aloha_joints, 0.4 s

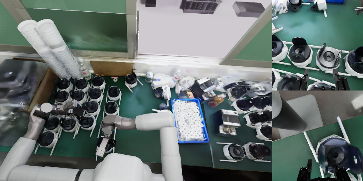R joints 104 -6 -112 -92 39 7 63, 196 132 127, -30 9 -95, 29 96 0, 46. L joints -65 89 69 -95 -52 6 -74, 379 296 233, 14 -78 -62, -98 -18 0, 55. Camera 79 -39 1172, 48 1 -88, 6 -100 2
[-1.135, 1.550, 1.196, -1.664, -0.903, 0.109, -1.299, 0.79, 1.818, -0.103, -1.947, -1.606, 0.681, 0.130, 1.095, 0.65]

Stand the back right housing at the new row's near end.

[-1.135, 1.550, 1.196, -1.664, -0.903, 0.109, -1.299, 0.80, 1.850, 0.215, -1.914, -1.732, 0.798, 0.284, 1.067, 0.79]
